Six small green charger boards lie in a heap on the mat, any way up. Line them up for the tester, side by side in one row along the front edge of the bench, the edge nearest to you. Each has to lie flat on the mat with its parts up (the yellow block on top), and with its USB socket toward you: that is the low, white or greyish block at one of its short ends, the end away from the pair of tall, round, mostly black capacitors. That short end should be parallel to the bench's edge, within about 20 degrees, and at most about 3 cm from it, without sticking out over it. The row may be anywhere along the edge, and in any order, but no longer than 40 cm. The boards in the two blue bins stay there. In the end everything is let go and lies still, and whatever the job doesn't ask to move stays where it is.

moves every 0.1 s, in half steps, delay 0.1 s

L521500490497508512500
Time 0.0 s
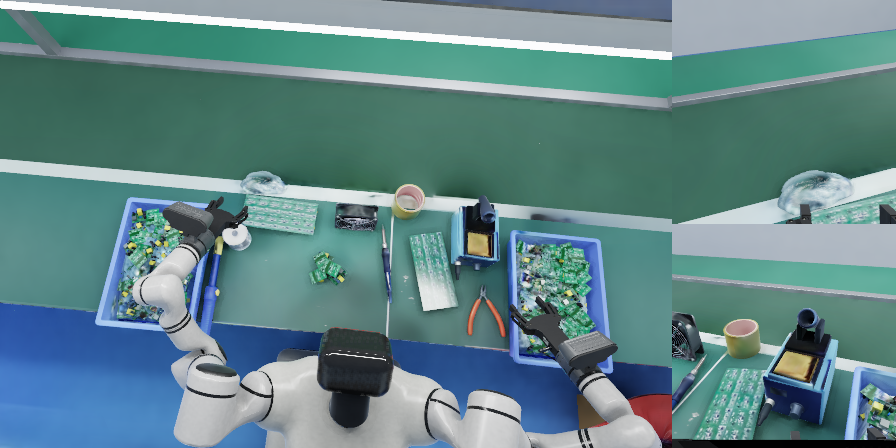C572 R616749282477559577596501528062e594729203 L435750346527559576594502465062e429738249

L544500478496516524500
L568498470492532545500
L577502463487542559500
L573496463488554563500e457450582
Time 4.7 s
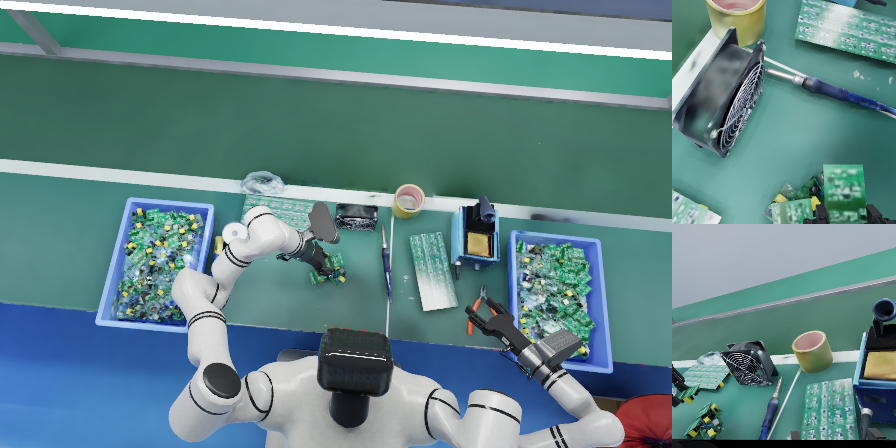C572 R585750281451547573586539533062e584733201 L497765309540592497538481409035e432718283

R397502495490486545500e479502488 L506480477447430471490
R399502495488484545500e488496483 L506482477441434473490e479522468
R413500498486488543500 L506482477438438476490e479518470
R410500500486486541500 L505478484436440478490
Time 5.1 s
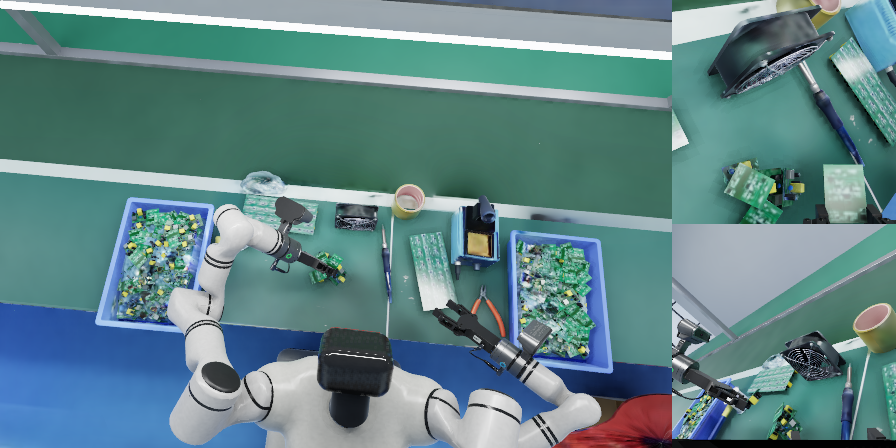C572 R564751280430533563564567536062e579734200 L498760305561578488567441455035e429724276

R403498499486482541500 L504480482432442478490
R399500493484480540500e490504505 L508478477426450481490
R397500493483480538500e494502501 L508478477424454481490
R406502503483484534500 L508474479422458483490
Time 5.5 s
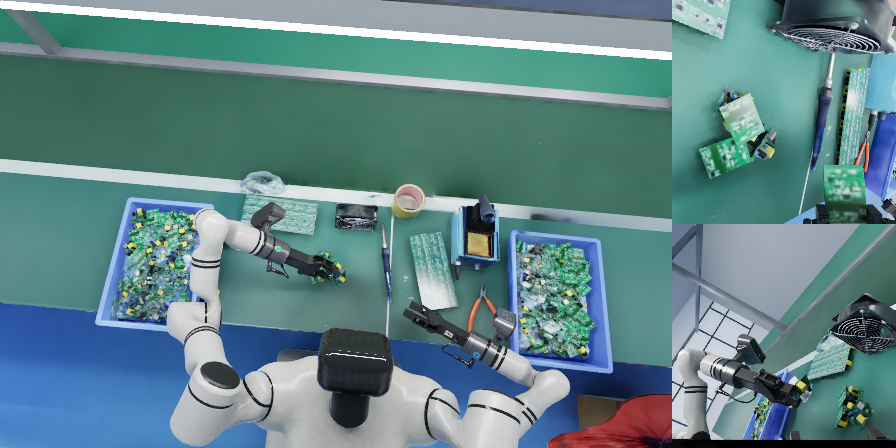C572 R543751279414516549536587534062e576736203 L499755301578559481562425522035e428727270

R400500507483482532500 L506474477418460483490e488508479
R401498517486484525500 L508470475416466486490e488506481
R408498524490486521500e492508521 L504470478415470488490
R434498522493492513500e507500505 L504472480437482490490
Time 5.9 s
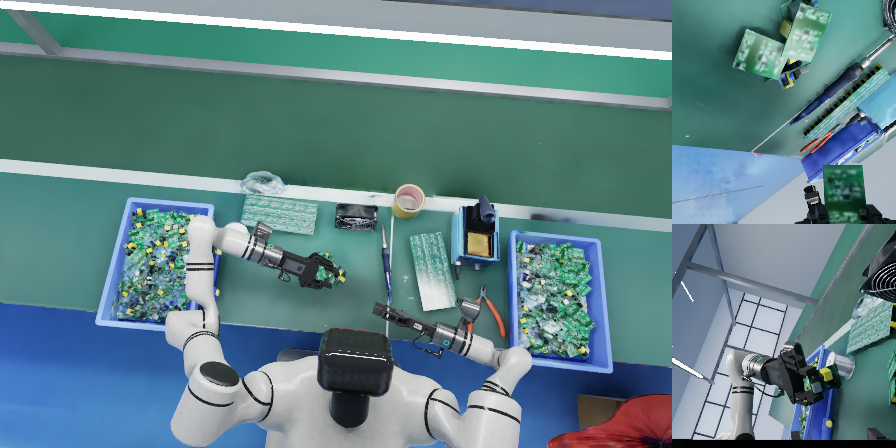C572 R522751280407503536513596526062e571739207 L501750296590536475541453578035e427729267

R463500517 L504478482457490492490
R485500511 L503488492478494496490
R495500507 L502496496494498499490e491498495
R500502504 Le490496499
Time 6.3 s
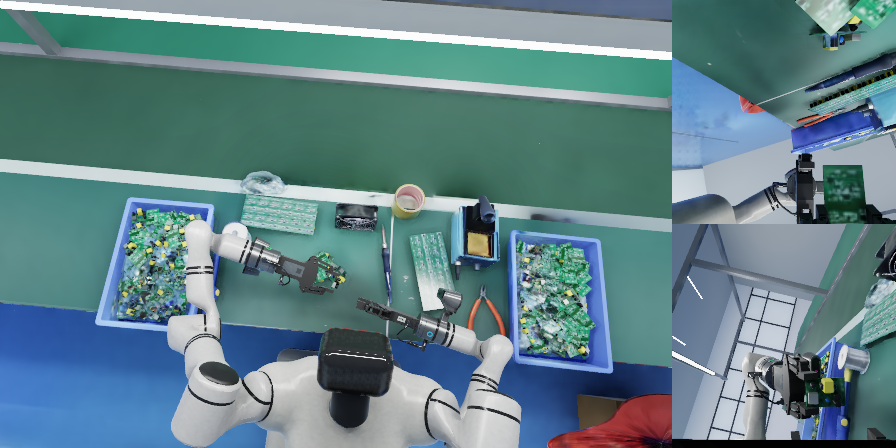C572 R515751282406500534509596525062e571739208 L502746293593525473534474591035e427731265

R500502504
R500502504
hold
hold
